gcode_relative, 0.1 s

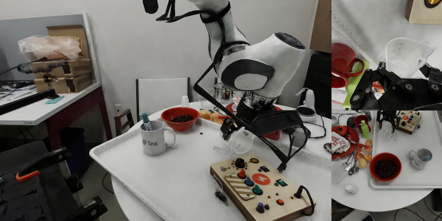R 687 -86 48, 14 38 -92, -93 37 1, 74. Camera 155 -369 396, 59 71 -39, 75 -66 -7

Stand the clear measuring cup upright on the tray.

G91 G1 X-0.2 Y0.0 Z-0.7 A0.0 B0.0 C0.0 S83.0
